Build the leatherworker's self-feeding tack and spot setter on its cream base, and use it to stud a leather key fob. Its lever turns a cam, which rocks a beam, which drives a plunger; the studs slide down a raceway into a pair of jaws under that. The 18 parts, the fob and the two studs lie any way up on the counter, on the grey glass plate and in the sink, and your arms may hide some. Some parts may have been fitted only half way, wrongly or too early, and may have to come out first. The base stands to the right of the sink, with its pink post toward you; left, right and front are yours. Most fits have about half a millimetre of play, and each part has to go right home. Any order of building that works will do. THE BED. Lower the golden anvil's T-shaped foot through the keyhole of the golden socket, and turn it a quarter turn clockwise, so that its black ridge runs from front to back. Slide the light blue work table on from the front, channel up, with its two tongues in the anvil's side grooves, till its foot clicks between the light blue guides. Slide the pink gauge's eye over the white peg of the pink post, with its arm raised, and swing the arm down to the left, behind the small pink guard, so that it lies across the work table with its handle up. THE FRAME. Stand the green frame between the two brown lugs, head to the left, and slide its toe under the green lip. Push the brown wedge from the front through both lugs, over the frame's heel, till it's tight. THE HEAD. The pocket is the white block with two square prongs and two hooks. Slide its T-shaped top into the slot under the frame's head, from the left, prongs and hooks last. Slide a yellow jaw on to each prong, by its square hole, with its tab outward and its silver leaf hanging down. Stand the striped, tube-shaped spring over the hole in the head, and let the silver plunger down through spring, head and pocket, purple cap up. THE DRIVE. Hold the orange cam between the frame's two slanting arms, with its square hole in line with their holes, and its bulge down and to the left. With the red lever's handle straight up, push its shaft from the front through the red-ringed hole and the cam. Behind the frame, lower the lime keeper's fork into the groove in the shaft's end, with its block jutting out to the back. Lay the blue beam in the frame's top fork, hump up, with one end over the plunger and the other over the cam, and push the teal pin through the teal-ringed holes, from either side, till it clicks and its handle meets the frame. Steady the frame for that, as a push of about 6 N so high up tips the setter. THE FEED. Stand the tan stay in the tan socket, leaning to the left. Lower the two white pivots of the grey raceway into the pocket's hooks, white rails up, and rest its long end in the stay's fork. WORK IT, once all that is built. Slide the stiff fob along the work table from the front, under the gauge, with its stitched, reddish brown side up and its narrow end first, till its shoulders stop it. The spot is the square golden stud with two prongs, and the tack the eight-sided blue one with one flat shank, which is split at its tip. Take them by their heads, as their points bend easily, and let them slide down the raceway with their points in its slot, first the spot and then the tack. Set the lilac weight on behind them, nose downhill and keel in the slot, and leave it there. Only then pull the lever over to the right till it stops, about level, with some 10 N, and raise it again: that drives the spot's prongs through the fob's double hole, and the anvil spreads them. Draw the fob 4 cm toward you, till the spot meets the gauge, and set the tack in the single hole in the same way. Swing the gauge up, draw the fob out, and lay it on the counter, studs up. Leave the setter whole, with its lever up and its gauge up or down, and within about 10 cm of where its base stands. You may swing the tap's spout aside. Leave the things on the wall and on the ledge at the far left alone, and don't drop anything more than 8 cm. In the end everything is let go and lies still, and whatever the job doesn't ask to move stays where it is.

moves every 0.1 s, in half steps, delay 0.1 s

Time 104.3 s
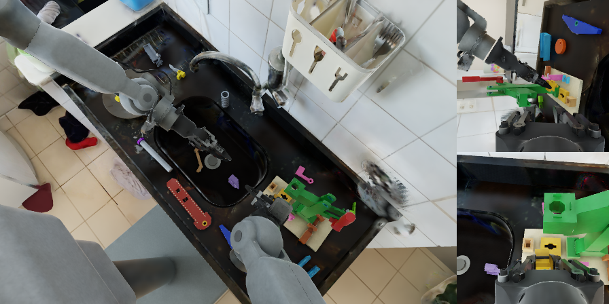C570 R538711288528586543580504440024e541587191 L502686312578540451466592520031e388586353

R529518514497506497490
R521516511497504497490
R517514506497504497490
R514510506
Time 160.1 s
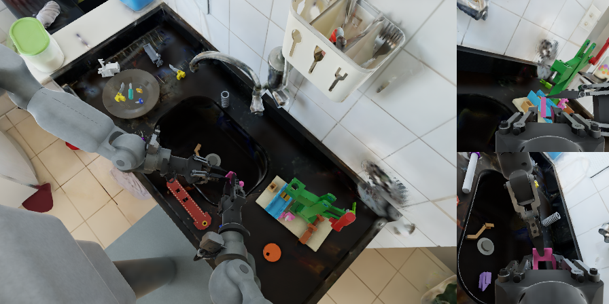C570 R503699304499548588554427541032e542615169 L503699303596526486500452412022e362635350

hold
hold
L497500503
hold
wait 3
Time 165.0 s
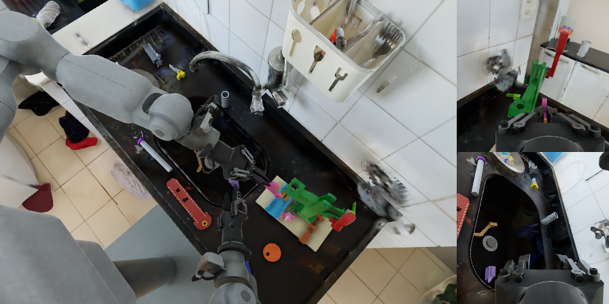C570 R503693293499548588555427541043e536611153 L530669288580543459464480409007e390622355

L534500474508508503494e548500493
L529518478507508502494
L532544476511514503494
L538556465513518505494
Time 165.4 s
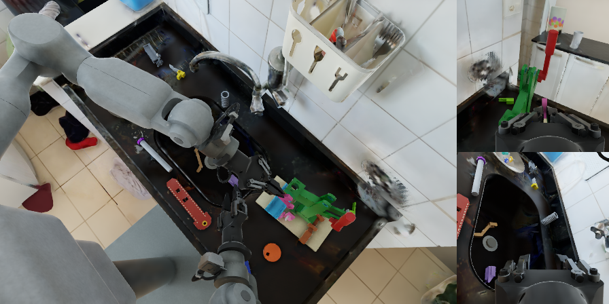C570 R503693293499548588555427541043e536611153 L538671281576547455457486411007e402622354

L525536485508508503494
L520540487510508505494
L521554478513514505494
L524566470514518506494
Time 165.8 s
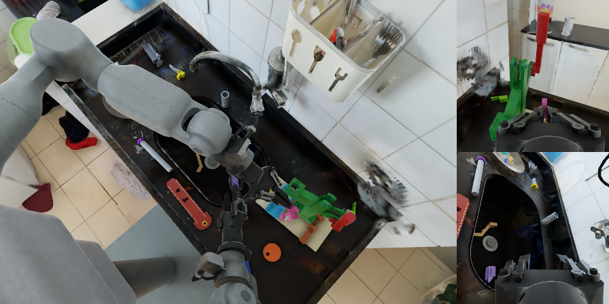C570 R503693293499548588555427541043e536611153 L543680276570552452448491415007e413622351

L516544488508510503494
L502544487511512503494
L491556478515516505494e534486487
L488558470514518506494e537488484
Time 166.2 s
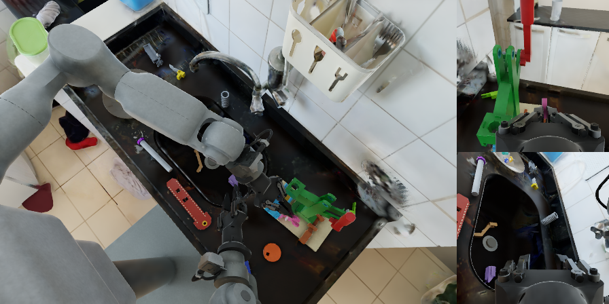C570 R503693293499548588555427541043e536611153 L545690271564558450440497420007e421622348

L486546494508510503494
L485538514
L481534518
L483530513
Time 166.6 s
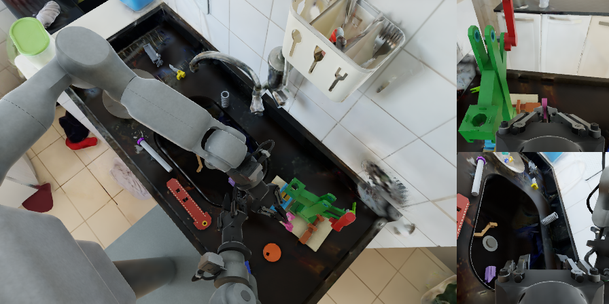C570 R503693293499548588555427541043e536611153 L542698270560562449435500424007e424622346

L487522509
L488520505501502501494
L490518504
L488518505
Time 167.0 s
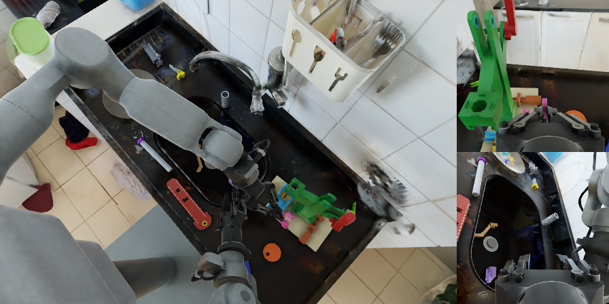C570 R503693293499548588555427541043e536611153 L540701271560562449435500424007e422623347

L488518505
L490516504
L490516504
L493510504
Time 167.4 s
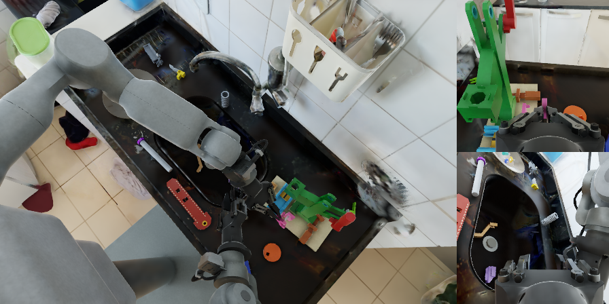C570 R503693293499548588555427541043e536611153 L539703272559562449434500425007e422624347

L496508501
L497504500
L497504500
L497504500
L497504500
L497504500
L497504500
L497504500
L497504500
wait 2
L503502506
L508502509
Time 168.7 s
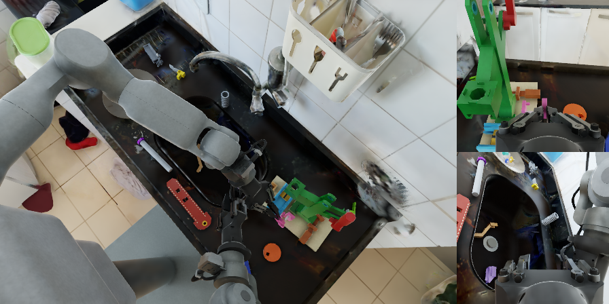C570 R503693293499548588555427541043e536611153 L539704273559562449434500425007e421624347

L512500510499500499493
L515496510
L514496509
L511494506
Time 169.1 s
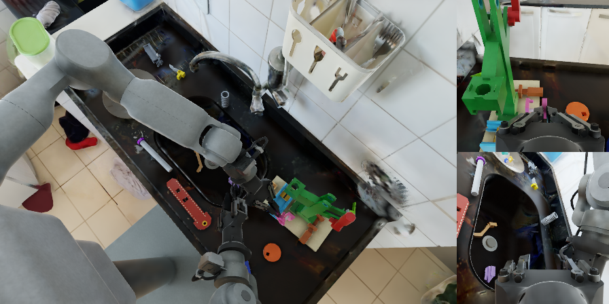C570 R503693293499548588555427541043e536611153 L540706275559562448434499425007e422624347

L510492502
L510492505
L511492506
L511492506
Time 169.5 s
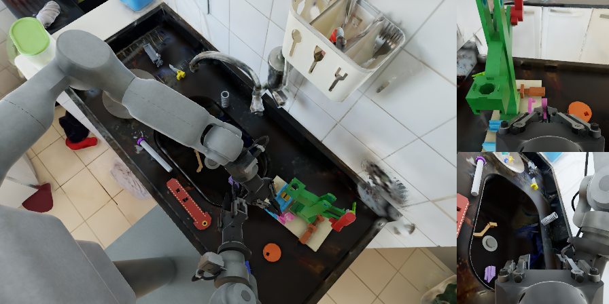C570 R503693293499548588555427541043e536611153 L540706276559562448434499425007e422625347

L513492505
L511492503
L510492505
L510490505
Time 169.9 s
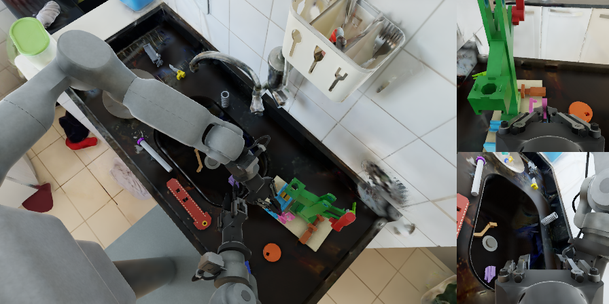C570 R503693293499548588555427541043e536611153 L541706276558562448434499425007e422625347

L510490505
L510492505
L507492505
L507492505
L507492505
L507494505
L504496504
L504498504
L503498503
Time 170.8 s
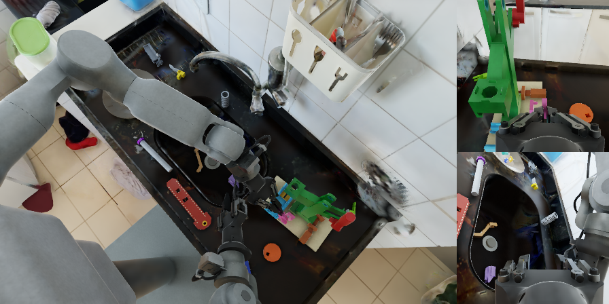C570 R503693293499548588555427541043e536611153 L541705276559562448434499425007e423624347

L503498503
L501498504
L494506500
L493506495
L493506495
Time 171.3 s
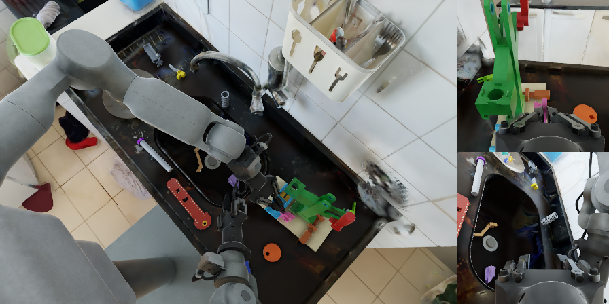C570 R503693293499548588555427541043e536611153 L543704277560561449435501424007e423624347

L496504498
L499504501499502499494
L503502503
L505502506500500497494
L507502507
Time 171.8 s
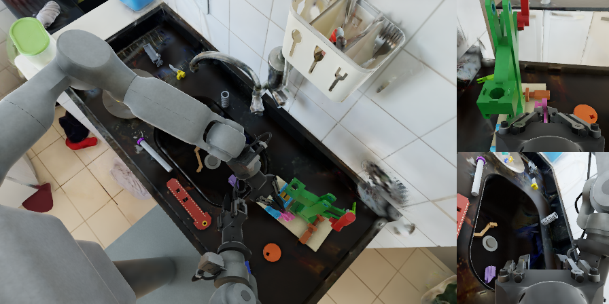C570 R503693293499548588555427541043e536611153 L543704277560560448434501425007e422625347

L507500507499500496494
L498502507489500485494
L493506507478500477494
L488508508476498474494
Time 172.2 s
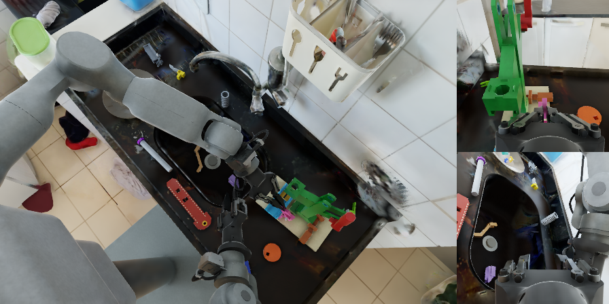C570 R503693293499548588555427541043e536611153 L543705279564553445434502425007e420628347

L490508510476498474494
L490510507476500474494
L491510508476500474494
L493512507476500474494e475576476
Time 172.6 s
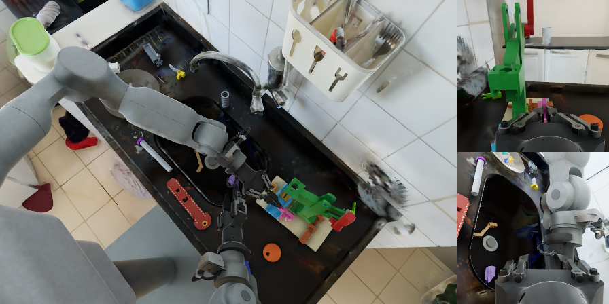C570 R503693293499548588555427541043e536611153 L541706281573530438435502424007e412639347

L493512507476500474494e480580470
L494514508473498473494
L494514508474498472494
L498510504485498484494
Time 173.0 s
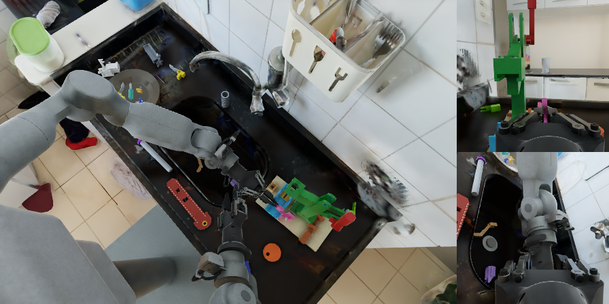C570 R503693293499548588555427541043e536611153 L539709282576504435435502424007e409654341

L498508504488500487494e496554463
L498508504484500482494e499568446
L498510504482498484494
L498510504484498482493
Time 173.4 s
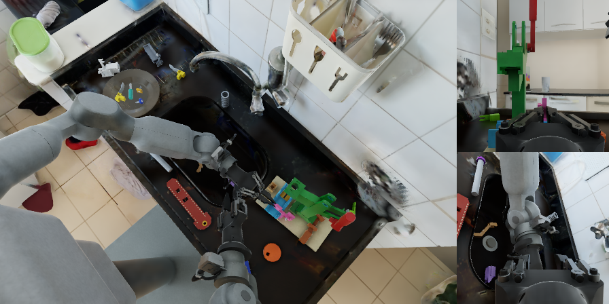C570 R503693293499548588555427541043e536611153 L538710283575488435435501424007e409665332

L500512503482500478493e521566420
L498512504484498482493e515572407
L501510504490496493494
L501506501
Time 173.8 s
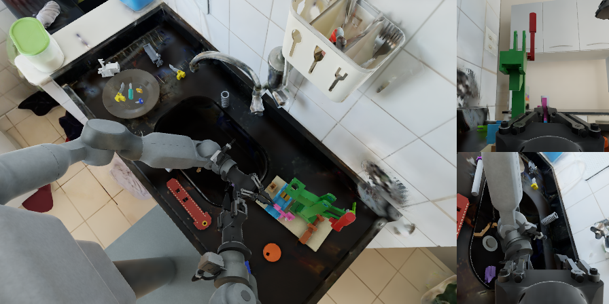C570 R503693293499548588555427541043e536611153 L538711283572472437435502424007e412676319

L500504500
hold
hold
L500502500499500501516
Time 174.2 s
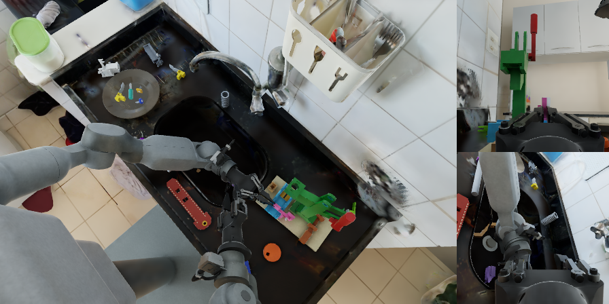C570 R503693293499548588555427541043e536611153 L538712283573471437435502424007e413677317

L500502500499500501516
L500500497500500500513
L500498494
L499496493
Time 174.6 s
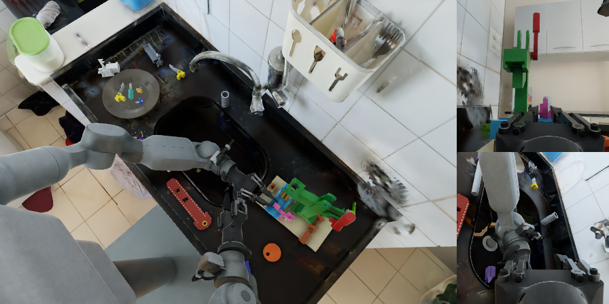C570 R503693293499548588555427541043e536611153 L538712284573472438436501423021e412677317

L499498496
hold
hold
hold
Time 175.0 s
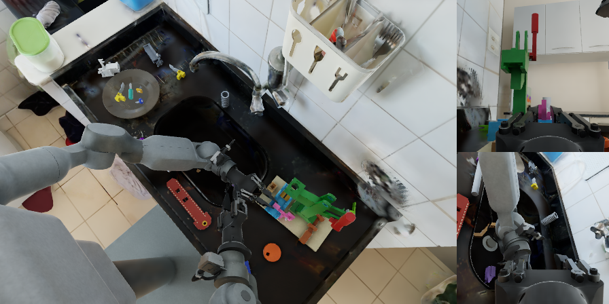C570 R503693293499548588555427541043e536611153 L538712283573471438435501424021e412677317

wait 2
L490504510
L480508516
L463516534
L455516542e466516493
L443490559502494511500e404502532
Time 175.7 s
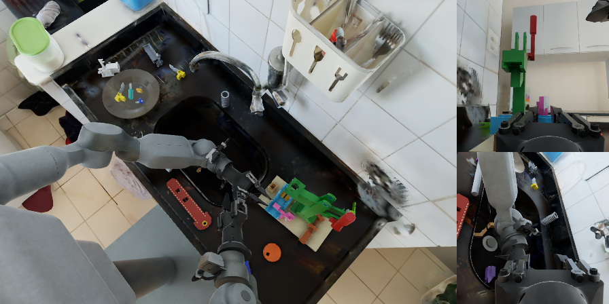C570 R503693293499548588555427541043e536611153 L533714287572472437434502424021e407677319

L435458568503490521500
L433450557505494517500
L442464532505498514500
L444486530505496517500e416478521
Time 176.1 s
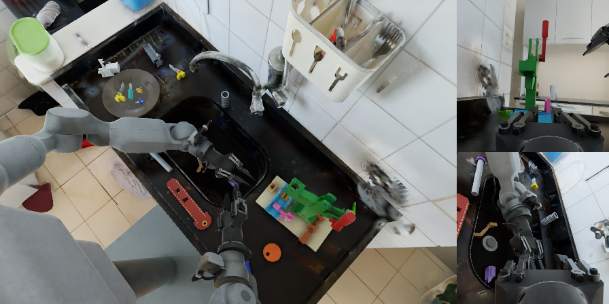C570 R503693293499548588555427541043e536611153 L520710301579484441440495420021e387674328

L462490521502498511500e443492504
L465488524501496510500
L456492535504496516500
L444496552506494519500
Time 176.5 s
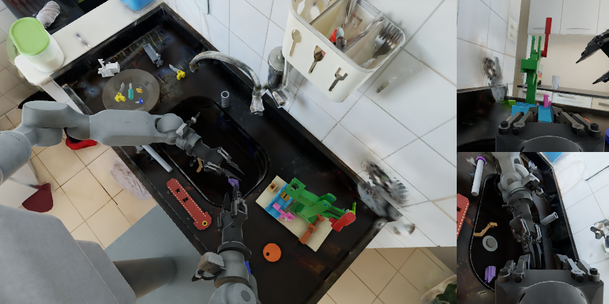C570 R503693293499548588555427541043e536611153 L511710307582495443443491419021e374670331

L466490528504496510500
L465492524504496510500
L455496534504496516500
L444496549505494517500
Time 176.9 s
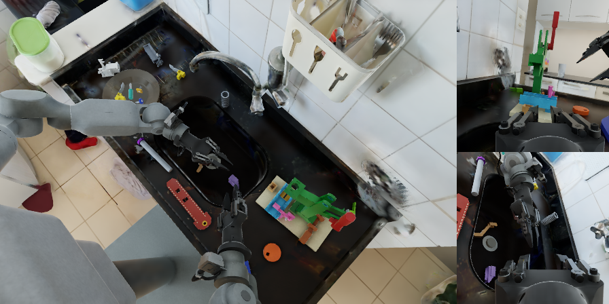C570 R503693293499548588555427541043e536611153 L503710314584505446447488416021e364663335

L466492528504496510500e465478503
L465494527502496511500
L456496535504496516500
L446496553506494519500
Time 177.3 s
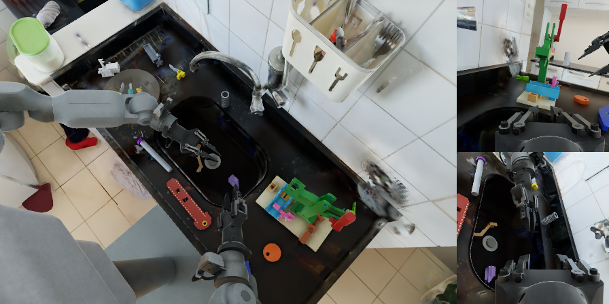C570 R503693293499548588555427541043e536611153 L494710322585516449451484414021e355656337

L468492530504496510500
L468492530504496510500
L456494538504496516500
L444496552505494520500
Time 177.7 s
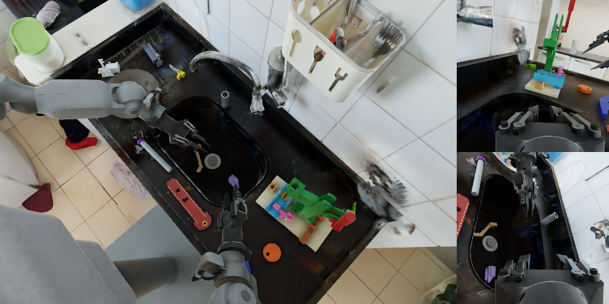C570 R503693293499548588555427541043e536611153 L485711330584526453456482412021e348648338

L469490531504496510500
L469492529504496510500
L456496538504496516500
L446496553506494519500
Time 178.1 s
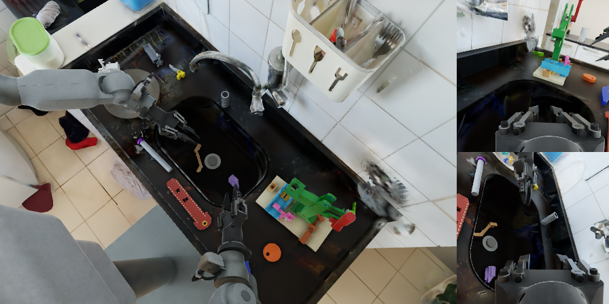C570 R503693293499548588555427541043e536611153 L476711337582537456461480410021e343641339

L468492533505496512500
L468492530505496512500
L456494538504496516500e478476493
L447494552506494519500e475472493
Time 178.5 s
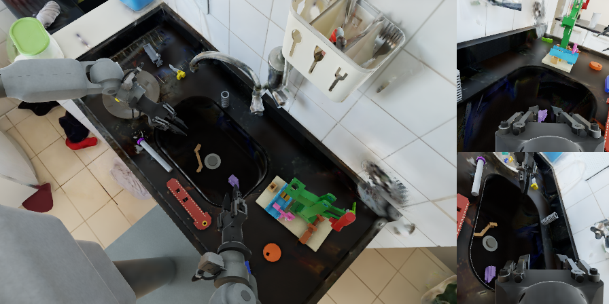C570 R503693293499548588555427541043e536611153 L467711345579547460467478408021e338634339

L468496533504494510500
L466496531505496512500
L455500537504496516500
L446494553506494519500
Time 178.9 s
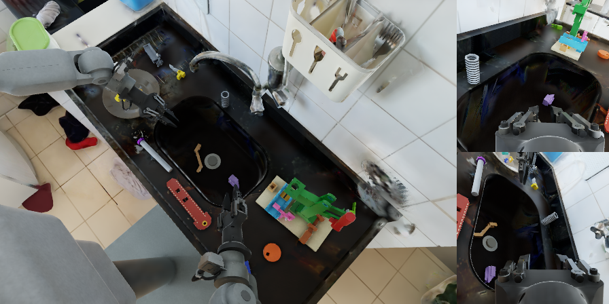C570 R503693293499548588555427541043e536611153 L458711353575556465472478406021e335629338

L466496537504496513500
L468494536505496512500
L455498542505494514500
L444496555506492519500
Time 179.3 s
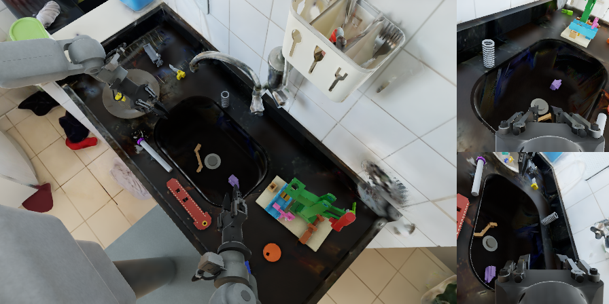C570 R503693293499548588555427541043e536611153 L449711360569565469478478405021e333625337

L466496537504496513500
L468498536505496512500
L456504544506494516500
L444504555506492519500
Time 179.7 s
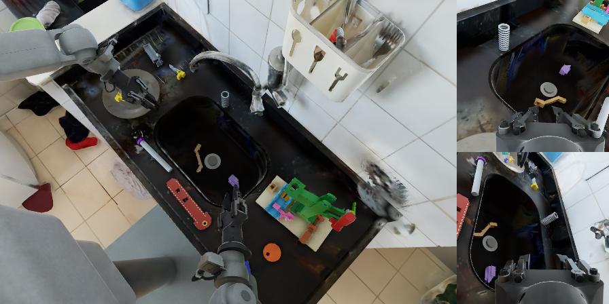C570 R503693293499548588555427541043e536611153 L440712368562573473483479404021e331622337

L466500537502494511500
L468504536504496510500
L457512542505496514500
L447514552506492519500
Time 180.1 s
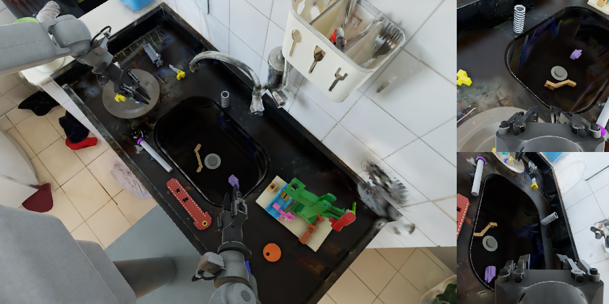C570 R503693293499548588555427541043e536611153 L431714376555580477489480403021e331620337

L468508536504494513500
L468504533502496511500
L456506541504494516500
L446506553506492519500
